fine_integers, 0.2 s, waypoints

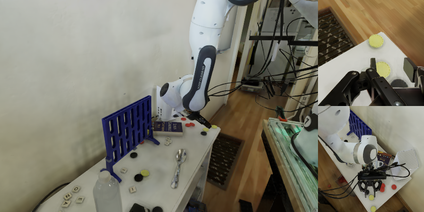R 355 -247 44, -56 -50 -66, -68 73 3, 48. Camera 326 569 503, 32 -85 -42, -93 -36 1
35461,-24683,4382,8714,-21530,3490,4838

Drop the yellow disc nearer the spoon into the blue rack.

36499,-25724,3682,8872,-21234,4084,4941
